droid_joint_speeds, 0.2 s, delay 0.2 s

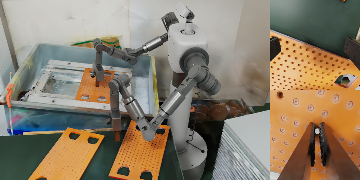R joints 154 -95 -100 -60 6 117 -2, 591 -217 -17, 12 -1 -99, 24 -97 4, 5. L joints -132 -76 114 -112 -44 140 -48, 478 429 80, -1 -1 -100, 4 -100 1, 94. Camera 504 1620 1180, -9 -82 -56, -99 11 0

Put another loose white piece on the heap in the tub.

[-0.23, 0.14, -0.42, -0.74, 0.55, 0.42, -1.27, 1.00, 0.00, 0.00, 0.00, 0.00, 0.00, 0.00, 0.00, 0.00]
